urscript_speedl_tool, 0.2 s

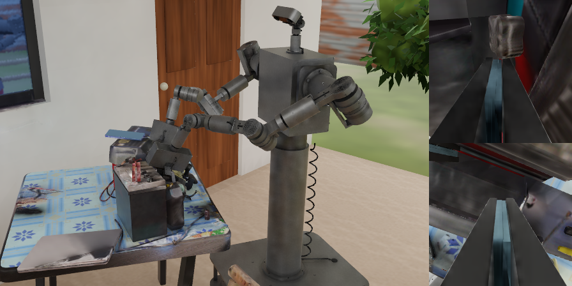R -215 732 1810, -25 94 -25, -70 0 71, 0. L -221 773 1726, -47 87 17, -83 -36 -44, 0. Camera 956, 0 34 94, 100 0 0

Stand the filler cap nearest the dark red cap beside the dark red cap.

speedl(in_tool([0.000, 0.000, 0.000, 0.00, 0.00, 0.00]), a=5) # right
rq_move(255) # right
speedl(in_tool([0.010, 0.000, -0.004, 0.00, 0.00, 0.00]), a=5) # left
rq_move(255) # left
